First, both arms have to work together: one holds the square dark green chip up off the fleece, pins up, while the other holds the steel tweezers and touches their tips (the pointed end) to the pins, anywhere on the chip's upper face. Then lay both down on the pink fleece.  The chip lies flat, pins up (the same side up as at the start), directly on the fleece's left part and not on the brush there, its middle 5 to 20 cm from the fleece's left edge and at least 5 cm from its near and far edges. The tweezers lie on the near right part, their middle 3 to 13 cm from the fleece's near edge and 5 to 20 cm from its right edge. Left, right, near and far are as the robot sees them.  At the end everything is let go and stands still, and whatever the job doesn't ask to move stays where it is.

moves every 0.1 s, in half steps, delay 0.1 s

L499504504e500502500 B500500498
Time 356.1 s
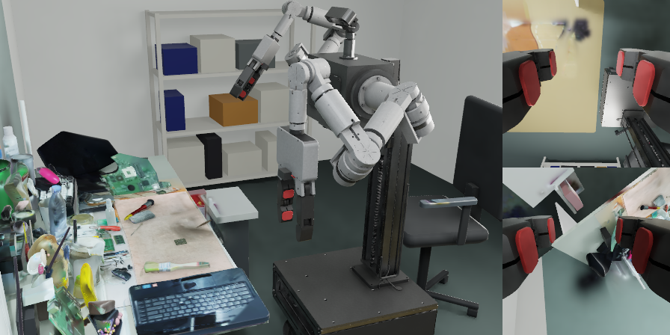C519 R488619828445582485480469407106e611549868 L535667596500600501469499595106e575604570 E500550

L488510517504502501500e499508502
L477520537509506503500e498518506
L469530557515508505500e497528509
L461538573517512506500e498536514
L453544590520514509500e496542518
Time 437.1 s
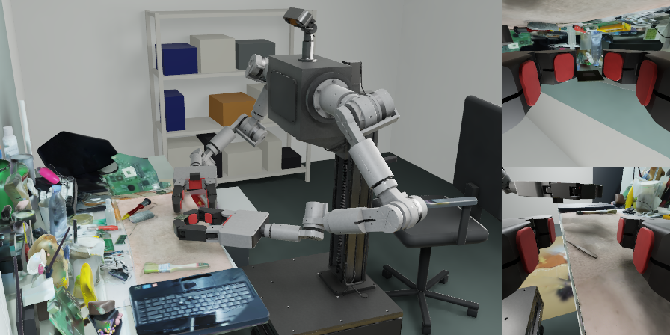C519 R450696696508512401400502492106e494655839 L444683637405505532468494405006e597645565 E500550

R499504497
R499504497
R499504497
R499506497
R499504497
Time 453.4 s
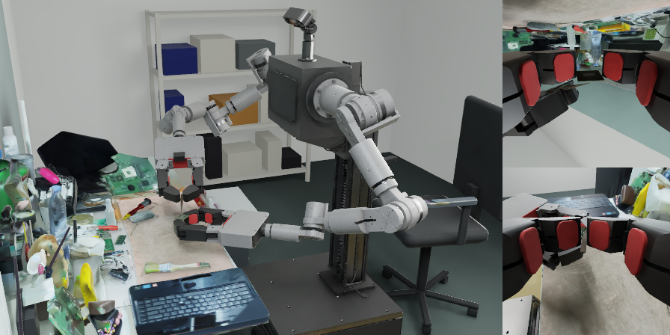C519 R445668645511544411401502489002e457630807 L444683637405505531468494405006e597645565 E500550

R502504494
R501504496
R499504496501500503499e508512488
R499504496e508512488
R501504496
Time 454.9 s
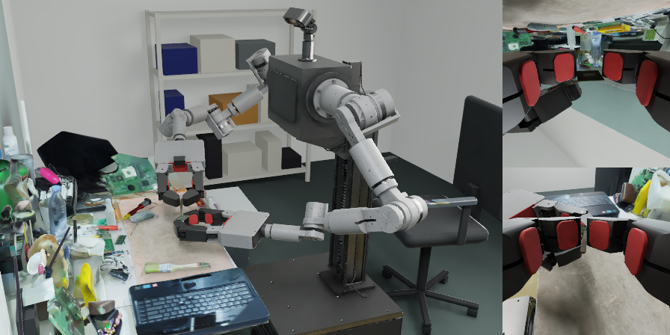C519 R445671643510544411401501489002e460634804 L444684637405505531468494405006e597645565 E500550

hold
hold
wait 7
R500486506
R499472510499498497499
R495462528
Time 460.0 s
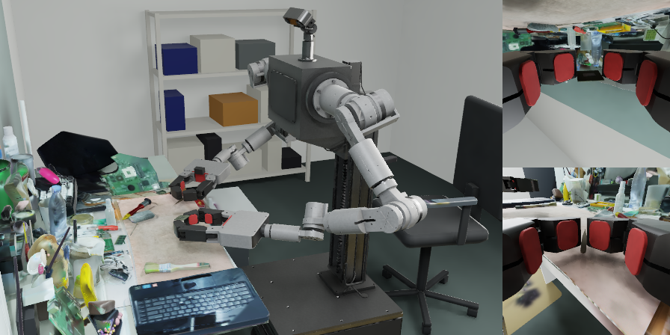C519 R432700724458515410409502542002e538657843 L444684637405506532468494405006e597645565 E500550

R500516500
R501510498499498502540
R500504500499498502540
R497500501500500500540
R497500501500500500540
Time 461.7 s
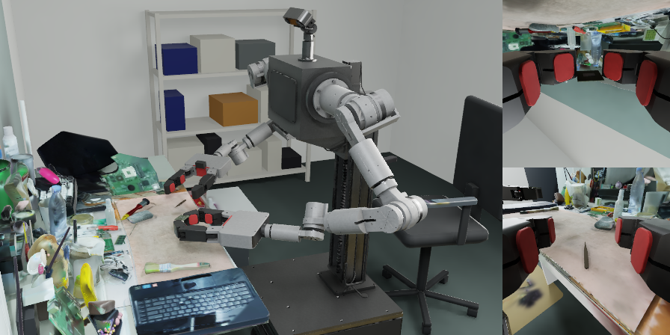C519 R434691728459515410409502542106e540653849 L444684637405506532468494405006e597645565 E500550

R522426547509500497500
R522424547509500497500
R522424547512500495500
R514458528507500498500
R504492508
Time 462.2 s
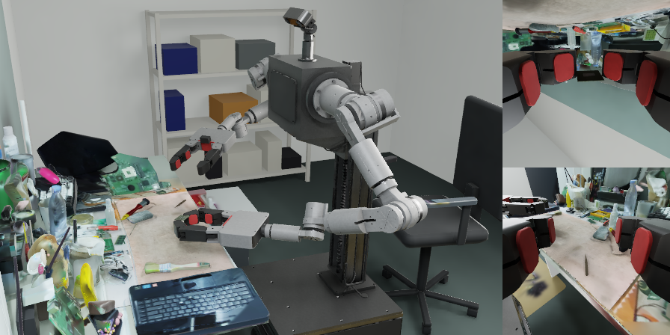C519 R439672739460524412409501542106e543636868 L444684637405506532468494405006e597645565 E500550

hold
hold
hold
hold
L504504495492510491497
L508510490484520484497
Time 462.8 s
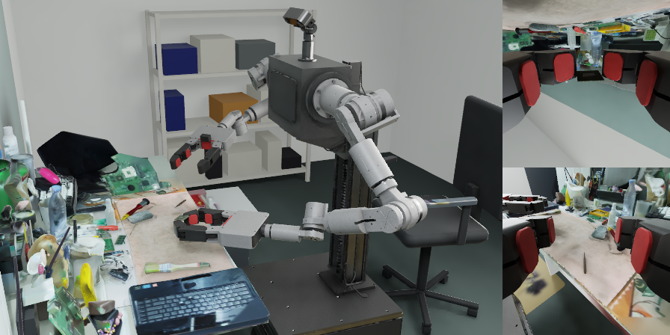C519 R439672740459525412409501542106e544634870 L444684638406507533467495406006e596643563 E500550

L512516489480524483497
L511512487480524483497
L510514489478524482497
L510512489480524483497
L509512486481524481497
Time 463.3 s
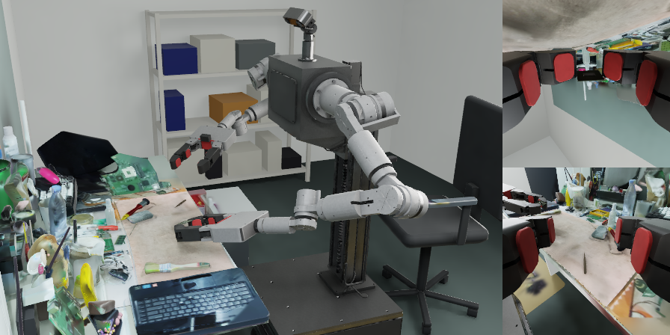C519 R439672740459525412409501542106e543634870 L447688635417528548447486416006e590624548 E500550

L511512487478524482497e463434471
L507508485480524483497
L507510485480524483497
L513514487480524483497e460474493
L508506490480524483497e449476496
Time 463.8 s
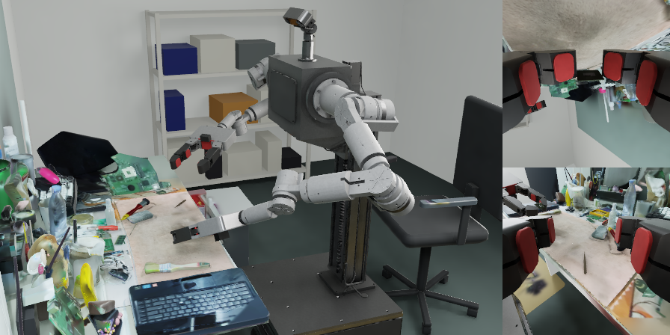C519 R439672740459525412409501542106e543634870 L450692631435550558427482434006e581612543 E500550

L506506489480524483497
L508508490480522483497
L504502495489514490497
L502502494490514492497
L507508492487516489497
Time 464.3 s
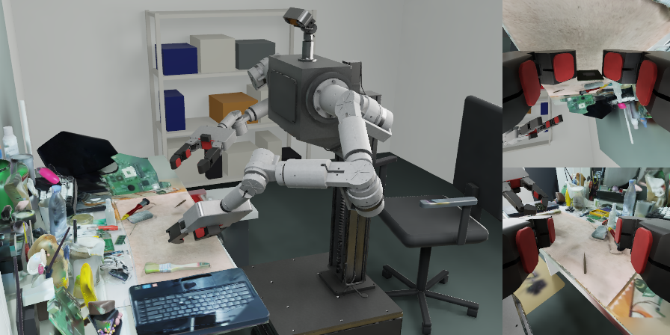C519 R439672740459525412409501542106e544634870 L452694628453566559415484450006e568609544 E500550

L508506496489514490497
L504504495489514490497
L504504493489514490497
L506504496490514492497
L501504496492510493497e462510519
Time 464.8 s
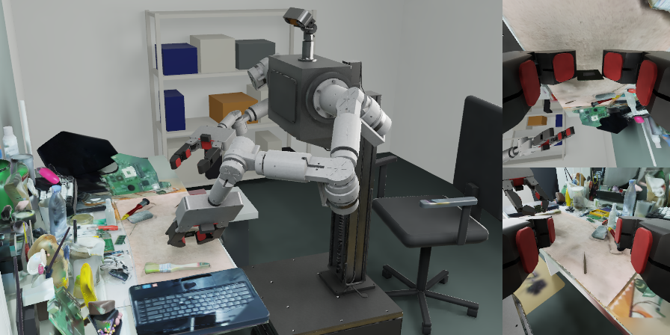C519 R439672740459525412409501542106e543634870 L454696627467576557408488463006e556608547 E500550

L503504497492510493497e462512521
L503504497492510493497
L503502497494508494497
L501502498493508496497
L503504499493508496497
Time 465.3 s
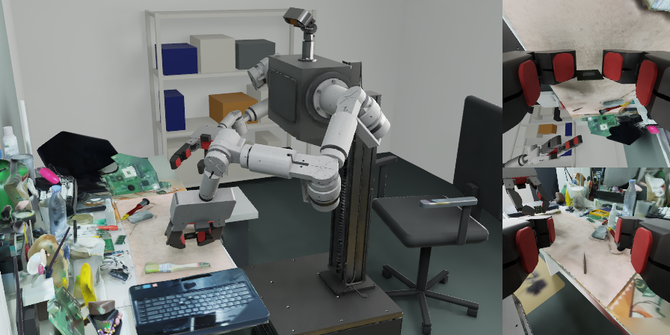C519 R439672740459525412409501542106e543634870 L455697626477581554404491472006e547609551 E500550

L503502499495506496497
L501502498497504497497e482510515
L501502498497506497497e480512517
L501502496495506496497
L503502497495506496497
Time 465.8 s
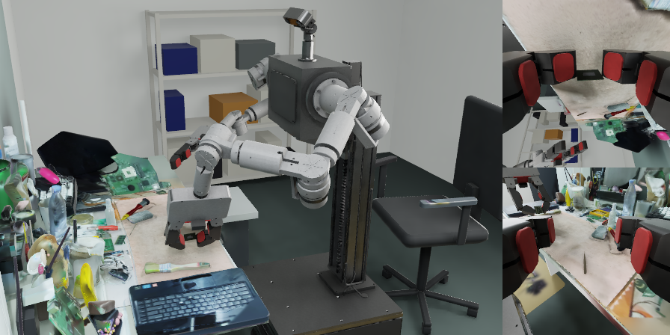C519 R439672740459525412409501542106e544634870 L455698625483584551403494477006e541609555 E500550

L501502498495506496497
L501502498495506496497
L501502498495506496497
L503502499495506496497e477506520
L503502499495506496497e478508522
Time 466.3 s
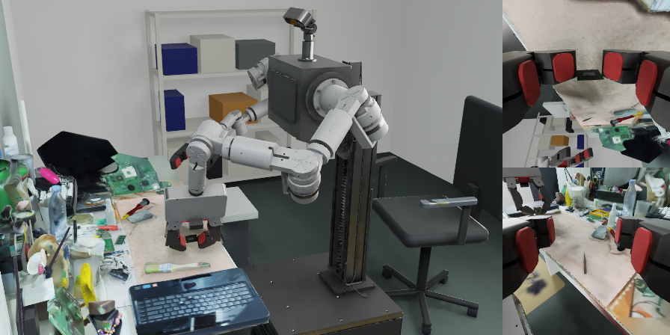C519 R439672740459525412409501542106e543634870 L456698624489587548402497483006e535607558 E500550

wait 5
L500504500
L500504500
L501504498
L501506498
L500506500
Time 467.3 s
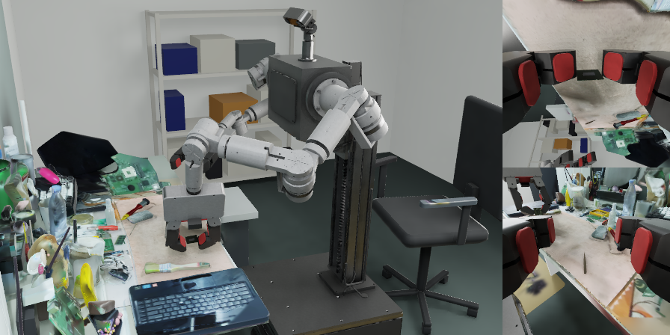C519 R439672740459525412409501542106e544634870 L456699624491588546401497485006e533608561 E500550

L500506500
L500506500e493508508
Le493508508
L500504500
L500504500
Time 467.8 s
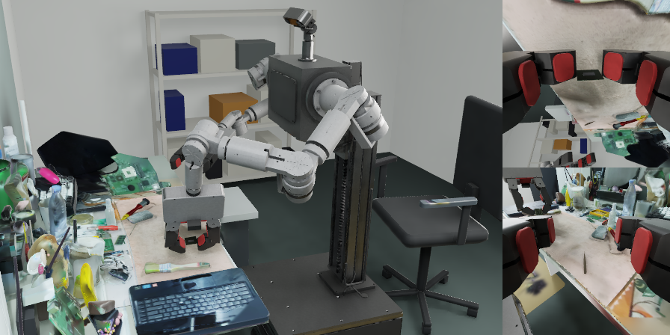C519 R439672740459525412409501542106e544634870 L456700624490588546401497485006e533609561 E500550

L500504500
L500506500501500498497
L500506500
L500504500
L500504500
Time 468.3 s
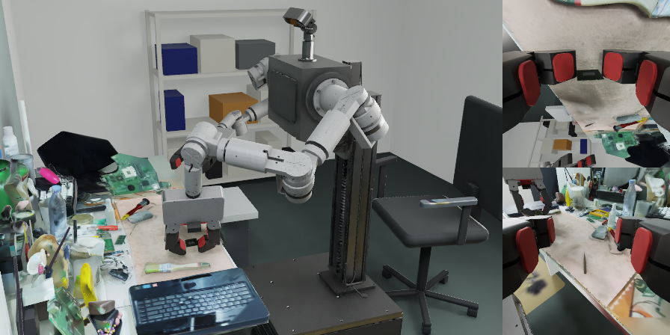C519 R439672740459525412409501542106e544634870 L456702624491588546401498485006e532610562 E500550

hold
L500504500
L500506500
L502506501
L502506501
L500506500
L500504500
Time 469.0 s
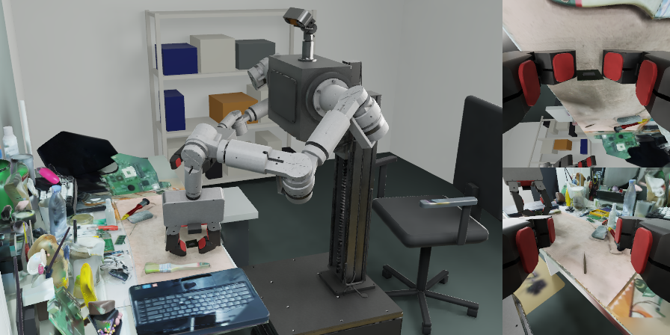C519 R439672740459525412409501542106e544634870 L456703624491588546401498485006e532610562 E500550

L500504500
L500504500
L500504500
L500506500
L500506500
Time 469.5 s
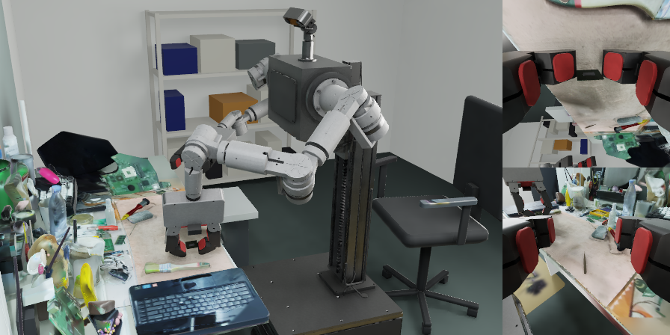C519 R439672740459525412409501542106e544634870 L456704624491588546401498485006e533611562 E500550

L500504500
L500504500
L500506500
L500500500
L500500500
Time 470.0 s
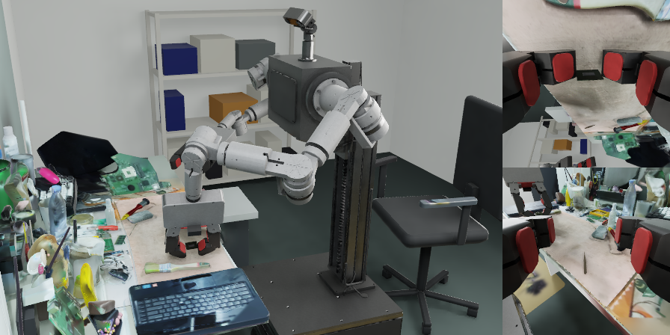C519 R439672740459525412409501542106e543634870 L456704624491588547401498485005e533611562 E500550

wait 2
L500498500
L500496500497502501497
L500492500497502501514
L500488500500500500511
L500486500500500500530
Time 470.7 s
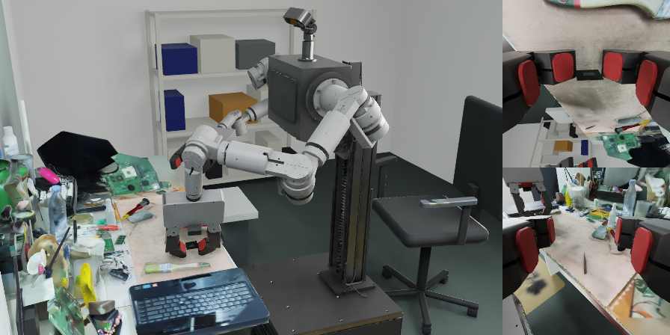C519 R439672740460525412409501542106e543634870 L456704624491588546401497486016e533611562 E500550

L498486499500500500516
L500488500500500500540
L499490502500500500522
L500492500500500500533
L500492500500500500525
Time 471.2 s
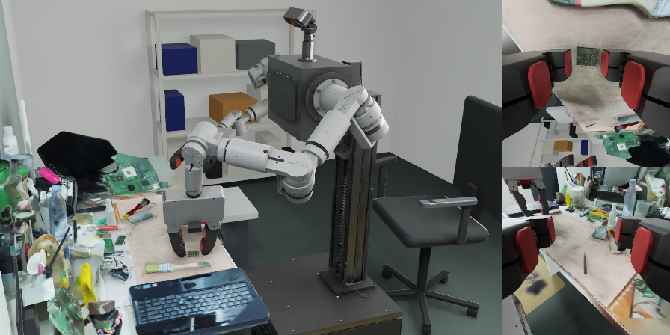C519 R439672740460525412409501542106e543634870 L456702624491588546401497486069e533610562 E500550

L500492500500500500530
L500490500500500500520
L502468494500500500507
L502448488
L504428476508500501500
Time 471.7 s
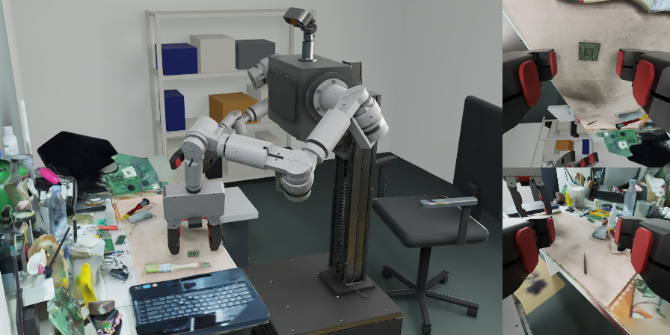C519 R439672740460525412409501542106e543634870 L457697624492588546401498487106e532608561 E500550

L505418466516500503500
L508412463520498504500e519482481
L509412461520498504500e515482486
L506450477512500502500
L500484494
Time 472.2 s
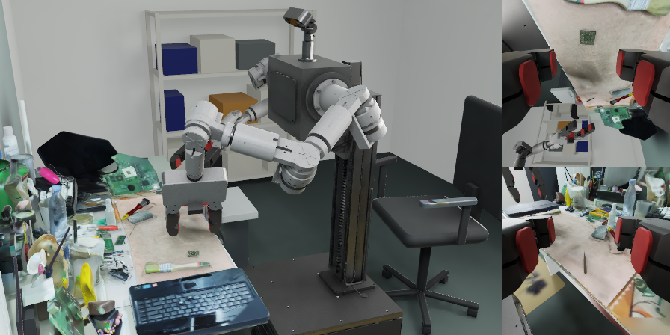C519 R439672740459525412409501542106e544634870 L458676615489581557401497485106e535602557 E500550

hold
hold
hold
hold
hold
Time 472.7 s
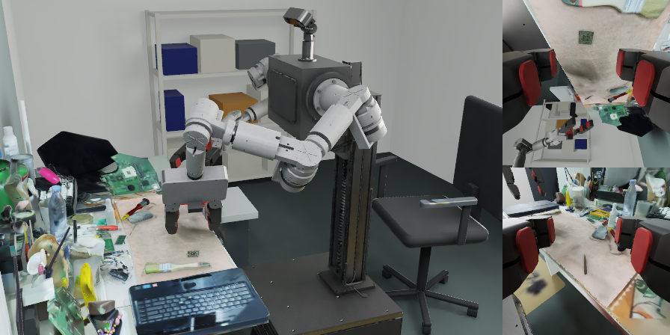C519 R439672740460525412409501542106e543634870 L458675613488581557401497484106e536601556 E500550

hold
hold
hold
hold
hold
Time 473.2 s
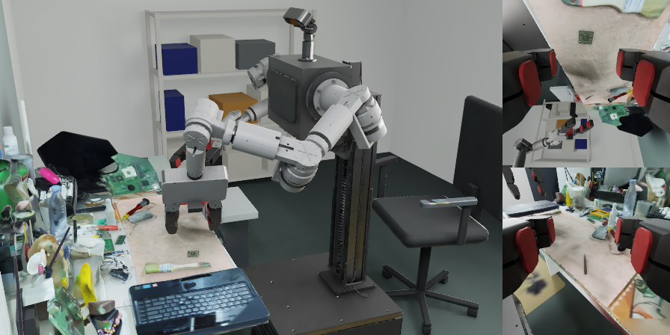C519 R439672740460525412409501542106e543634870 L458675613488581557401497484106e536601557 E500550

hold
hold
hold
hold
hold
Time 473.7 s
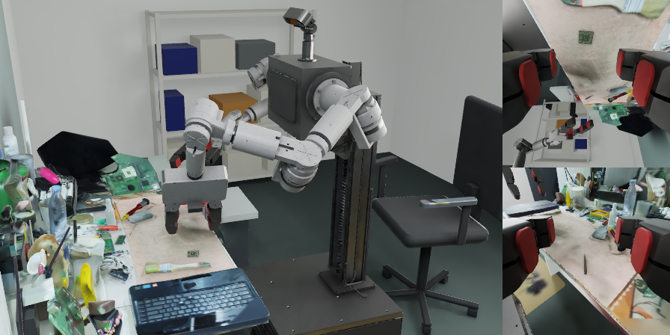C519 R439672740460525412409501542106e543634870 L458675613488581557401497484106e536601557 E500550

done
